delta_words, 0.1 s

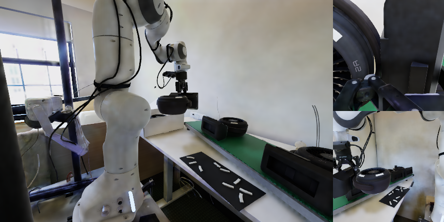R 110 85 908, 9 99 -6, 51 1 86, 78. Camera 381, 0 20 98, 100 -1 0

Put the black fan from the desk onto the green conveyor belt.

R right 8 up 38 away 35 tipaway 2 ccw 21 tipleft 1 close 13
